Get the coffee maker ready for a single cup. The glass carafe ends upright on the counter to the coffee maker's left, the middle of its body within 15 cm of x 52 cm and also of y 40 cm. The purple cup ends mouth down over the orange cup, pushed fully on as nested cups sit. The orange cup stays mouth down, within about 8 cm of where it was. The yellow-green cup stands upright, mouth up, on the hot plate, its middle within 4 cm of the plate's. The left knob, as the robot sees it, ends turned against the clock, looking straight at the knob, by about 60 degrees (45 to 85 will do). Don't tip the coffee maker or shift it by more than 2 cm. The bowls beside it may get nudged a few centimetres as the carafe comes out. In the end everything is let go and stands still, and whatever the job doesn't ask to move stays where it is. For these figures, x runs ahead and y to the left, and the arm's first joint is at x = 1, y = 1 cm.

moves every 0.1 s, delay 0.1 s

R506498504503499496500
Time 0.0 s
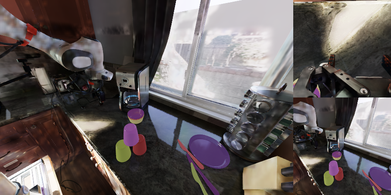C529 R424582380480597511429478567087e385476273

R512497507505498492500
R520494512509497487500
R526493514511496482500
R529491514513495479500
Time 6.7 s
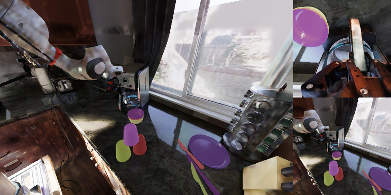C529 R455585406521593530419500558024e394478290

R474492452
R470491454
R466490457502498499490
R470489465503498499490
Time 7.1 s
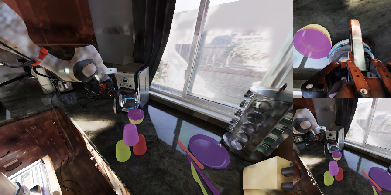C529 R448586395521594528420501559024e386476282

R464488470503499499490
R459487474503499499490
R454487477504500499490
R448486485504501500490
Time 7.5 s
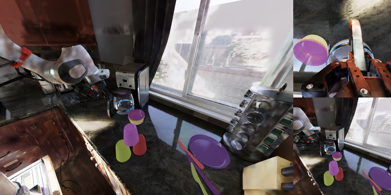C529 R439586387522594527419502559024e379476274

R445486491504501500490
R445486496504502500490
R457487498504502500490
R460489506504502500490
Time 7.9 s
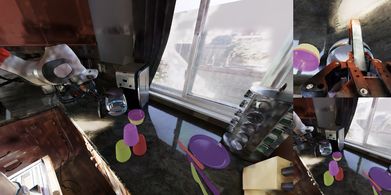C529 R424585386522594527420502559024e373477268

R461490513504502500490
R458491520504502500490
R466490519504502500490
R469490526504502500490
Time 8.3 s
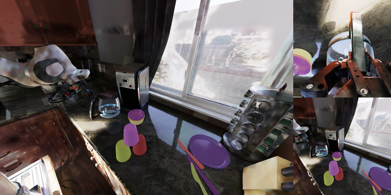C529 R412586388523594526421502561024e369478267

R472491533504502500490
R471492539503502500490
R477493535503502500490
R476494537503502501490
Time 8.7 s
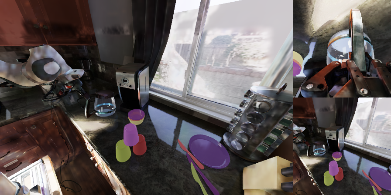C529 R403586394524593527422502562024e369478270

R475495538502502501490
R471496541
R477496534
R477498533502502501490
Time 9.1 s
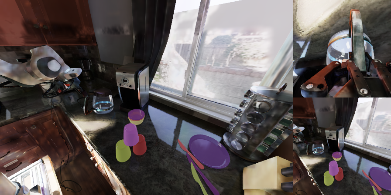C529 R395587403525593528423502564024e371477278

R480499530
R481499528
R485498522
R489502518
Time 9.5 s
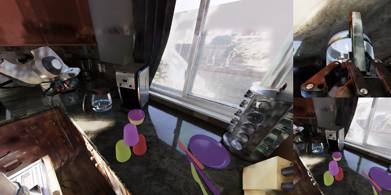C529 R389588410526592528424501565024e375477285

R492506513
R494509510
R495508508
R495509506
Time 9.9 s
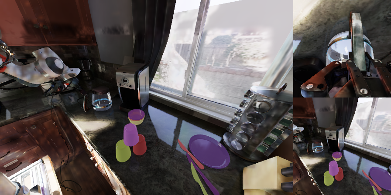C529 R387589413526592529424501565024e379477288

R496509504
R497510503
R497511503
R497510503
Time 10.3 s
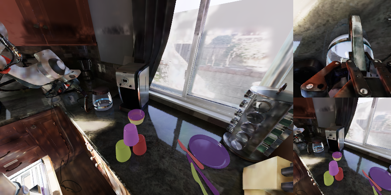C529 R387592413526592528424502565024e381478291

R497507503
R497504504
R497502503
R496502503
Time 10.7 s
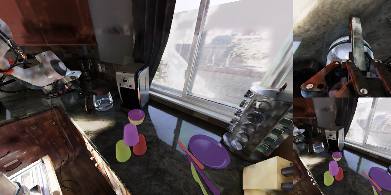C529 R387593414526592528425502566024e383478292

R496502502
R496502502
R496502502
R496502502
R496502502
R497502501
R498502500
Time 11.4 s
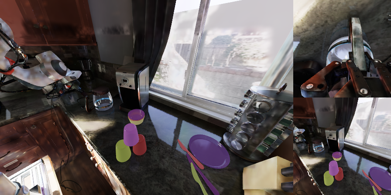C529 R387593414525592529424500565024e383478292

R499502499
R500502499
R500502498
R500502498
R500502498
R500502498
R500502498
R500502498
R500502498
R500502498499501500528
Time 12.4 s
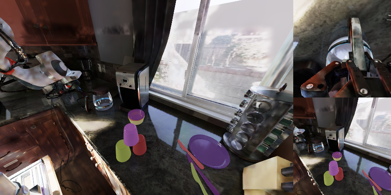C529 R386593415525592529424500565024e383478293

R500502498499501500528
R500502498499501500528
R501499500500501500521
R503493503501501499511
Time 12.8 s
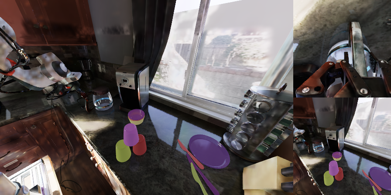C529 R385596413523593528424500565046e384478293

R503491504
R503491504
R503492503
R503494502
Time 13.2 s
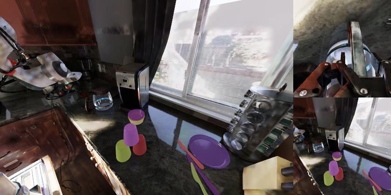C529 R386595414523593528424499565052e384478293

R503496500
R502498499
R502500498
R501501498
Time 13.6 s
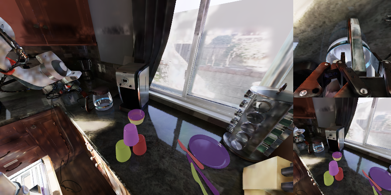C529 R386594415524593529424499565052e384478293

R495492491
R489483484
R490472469499503500500
R495464456499506498500
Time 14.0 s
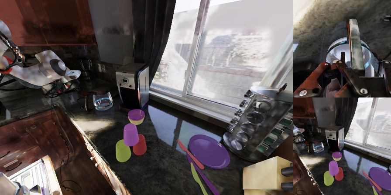C529 R385592414523593528425498567052e381478290

R512468452500510497500
R527476453500513496500
R537486456500514497500
R530495467499510499500
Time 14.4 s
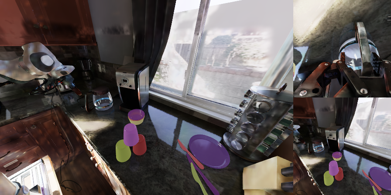C529 R387583403528593525434500575052e368478277

R529499468499510500536
R528501468499511501536
R531500465499514501533
R523500471499511501524
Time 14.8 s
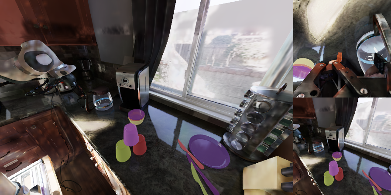C529 R398581395533592522444501583068e363479270

R524500471500512501515
R526500469500513501505
R531500465500516501500
R524500472499512501500
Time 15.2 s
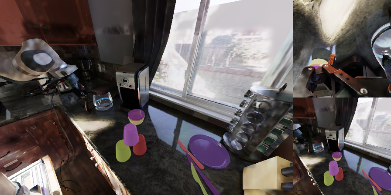C529 R407580387536592517455501589088e360480266

R526500472499513501500
R528500471500514502500
R532500467500516502500
R525501473500512502500
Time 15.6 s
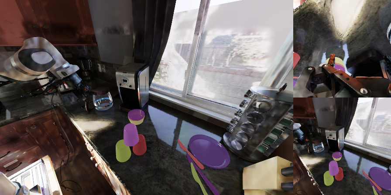C529 R416578380538591512468501595088e357482263

R525501472499512501500
R526501471499514501500
R531500468500516501500
R524501474500512502500
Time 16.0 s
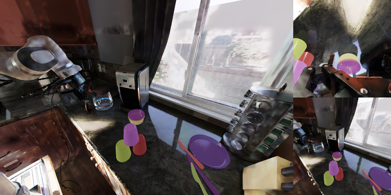C529 R425577372540591507481501598088e354483261

R526501473500512502500
R527501472499513502500
R531501468499516501500
R524501475499512501500
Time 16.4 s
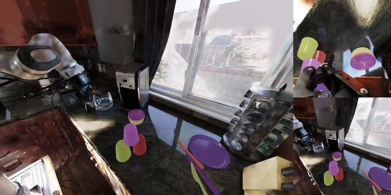C529 R434576365541591502495500600088e352484262

R526501474499512501500
R528501472499513501500
R533500468499515501500
R526501474499512500500
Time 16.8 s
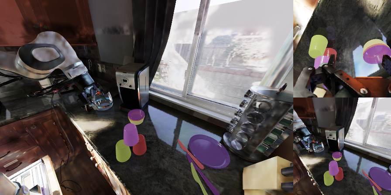C529 R442575357540592497509499600088e350485263

R528501474499512500500
R529501473498513500500
R534500469498515500500
R527500475498511501500
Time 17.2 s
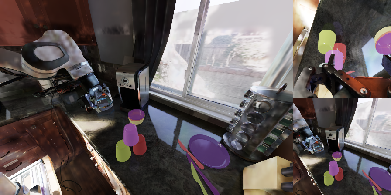C529 R451574350540591492523499597088e350485266

R527499477498511501500
R525499480498511501500
R524499481498510501500
R522500484498509502500
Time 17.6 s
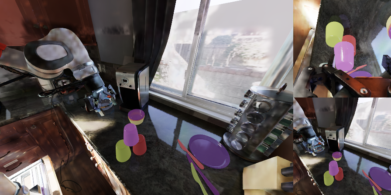C529 R459573342540591487535498594088e349485269

R518502489498507502500
R515502492498506502500
R513503494498505503500
R512503495499504503500
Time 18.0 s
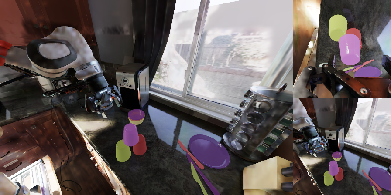C529 R464572338539591484543498590088e350484272

R511503495499503503500
R511503495498503503500
R510503496498503502500
R510504496498503502500
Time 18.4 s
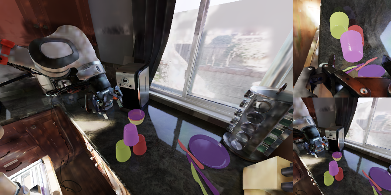C529 R467571335538591482546498589088e351484273

R507504498498502502500
R505504500498501503500
R503504501498500503500
R503504502498500503500
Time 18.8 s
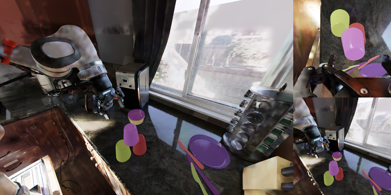C529 R469571334538591481548498587088e352483274

R503504502
R503505502
R502505502
R502504502
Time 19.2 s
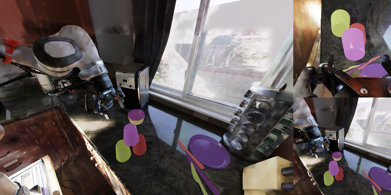C529 R469571334537591480549499587088e353483275

R501502501
hold
hold
R499498499
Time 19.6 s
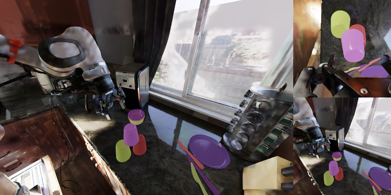C529 R469573335535592480548501587088e356482275

R499499499
R499499499
R499499499
R499499499
R499499499
R499499499
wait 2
R499501499
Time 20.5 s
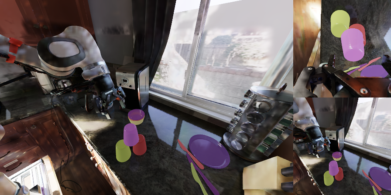C529 R470572335535591480549501587088e355482275

R499501499
R499502499
R506509496500499500495
R513516493500499500495
R524525491
R532532491
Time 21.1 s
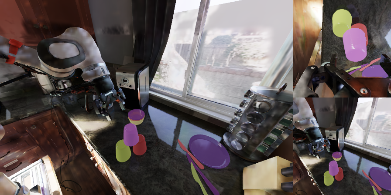C529 R470573333535591479549502587082e356482276

R531531494
R528532497
R524529500
R521526501
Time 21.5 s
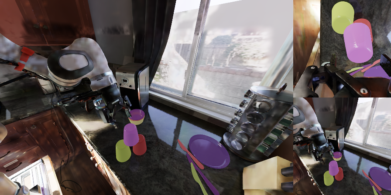C529 R477581329535591478549502587082e362480279

R518523502
R514519503
R511516504
R509514504
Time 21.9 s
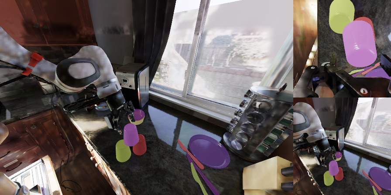C529 R481587328535591478548502587082e368478281

R509514504
R508514504
R508514504
R508513504
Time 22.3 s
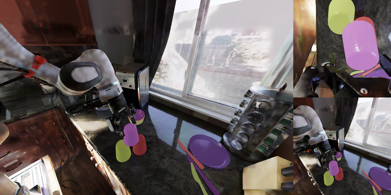C529 R482589327535591478548502587082e370478282

R507511505
R506508505
R505506506
R505505506
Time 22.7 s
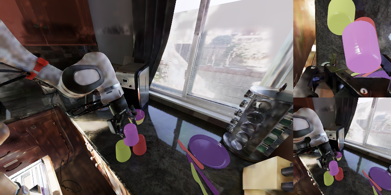C529 R483591327534591478548503587082e372477283

R505504506
R505504506
R504504505
R502503503
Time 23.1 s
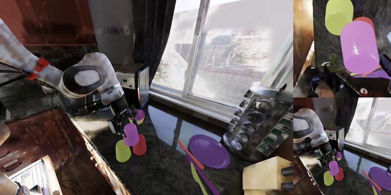C529 R484592328535591479548501588082e373477283

R501502502
hold
hold
hold
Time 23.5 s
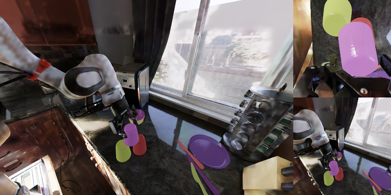C529 R484593328535591480548501588082e374477284

hold
R500499500500501500460
R500499499500501500460
R500499499500500500460
R500499499500500500460
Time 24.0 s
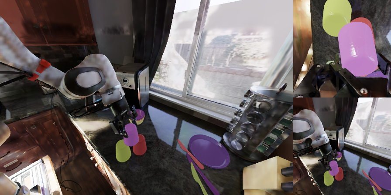C529 R484593328535591480548500588067e374477284

R500499499500500500460
R500499499500500500460
R500499499500500500460
hold
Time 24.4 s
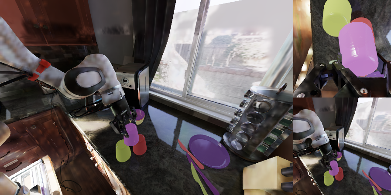C529 R484593328535591480548500588063e374477284

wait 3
R501493500
R502486500
R509486502
R513488503
R515493504
R515497503
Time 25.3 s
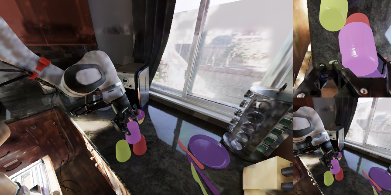C529 R487589329537591481549498587063e373477284

R514501503498499503490
R513502504498499503490
R512503504498499503490
R511503505498499503490
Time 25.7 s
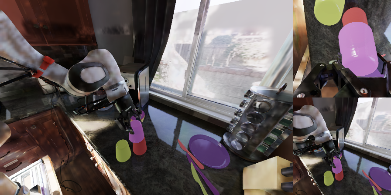C529 R491588329538591481549498587063e376477284

R511503505498499503490
R508502504498499503490
R506502503
R503502503
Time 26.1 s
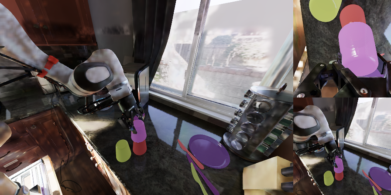C529 R493588330537591481549498587063e379477285

R502502502
R501502502
R500502501
R500502502
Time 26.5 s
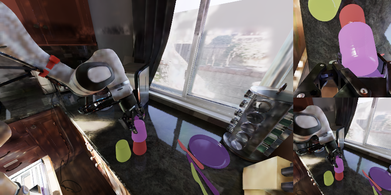C529 R494588330537591481549499587063e380477285

R501501501
hold
hold
hold
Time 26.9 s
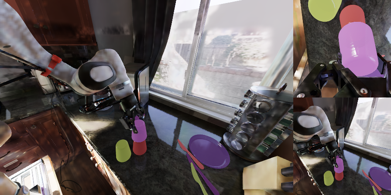C529 R494589331535591480548501588063e382477285

hold
hold
hold
R499511500
R499522500
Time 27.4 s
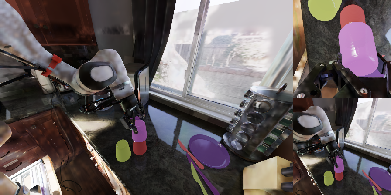C529 R494589331535591480548501588063e383477285

R499534500
R499541501
R499536503504502499490
R499533504504502499490
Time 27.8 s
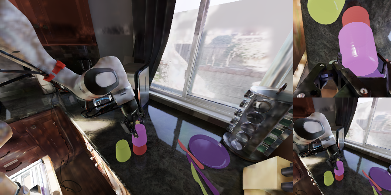C529 R494596329535591478547504588063e387477286

R499527505504502499490
R498524505504501498490
R497522505504501498490
R497518504504501498490
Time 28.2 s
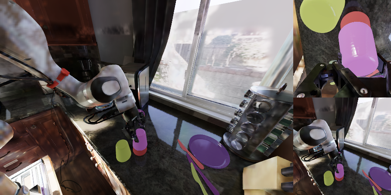C529 R495603330535591478547504588063e394477286

R497516504504502499490
R497514504504502499490
R497514504504502499490
R497514505504501499490
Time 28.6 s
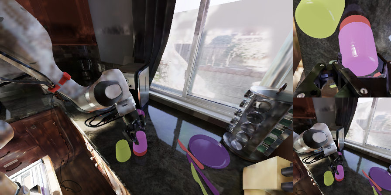C529 R495607329535591478547503588063e397477286

R497513505504501499490
R497511505504501499490
R497508505504501499490
R497506505504502499490
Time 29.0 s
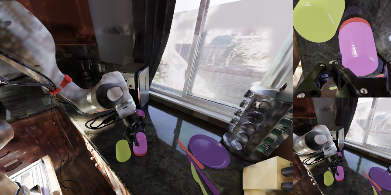C529 R495609329535591478547503588063e400478286

R496506505504502499490
R496506505504502499490
R496506505503501499490
R496505503503501500490
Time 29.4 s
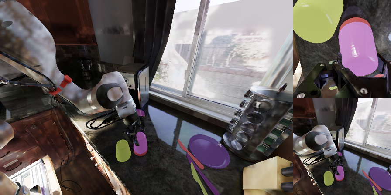C529 R495609330536591479548502588063e400478286

R495505502
R495505501
R495505501
R495504500
